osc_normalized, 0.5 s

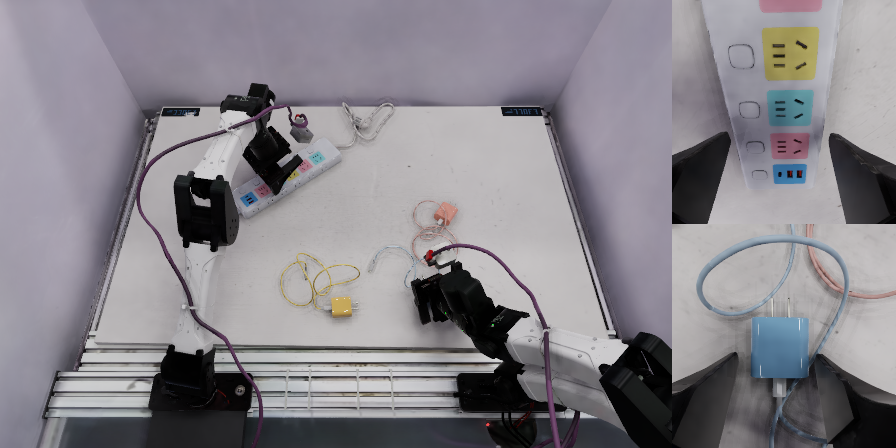R 206 -168 21, 71 33 -62, 42 -91 1, 62. L 503 210 52, 13 -19 -97, -80 -60 2, 83. Camera -179 11 962, 52 3 -86, 1 -100 -3

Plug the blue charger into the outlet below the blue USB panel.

[0.003, -0.006, -0.030, -0.003, 0.003, -0.005, -0.49, 0.002, -0.006, 0.000, 0.000, -0.001, 0.000, -1.00]
